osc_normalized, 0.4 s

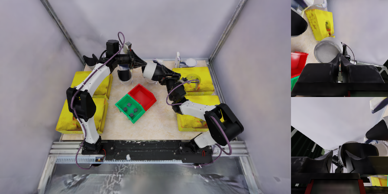R 405 -103 283, 98 14 14, 9 34 -94, 42. L 433 1 305, 27 -93 -25, -3 -27 96, 3. Camera -111 -23 857, 49 3 -87, 0 -100 -3

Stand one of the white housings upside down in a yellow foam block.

[-0.048, 0.051, 0.051, -0.208, -0.013, 0.354, -0.01, -0.155, 0.410, 0.020, 0.198, -0.006, 0.119, 1.00]
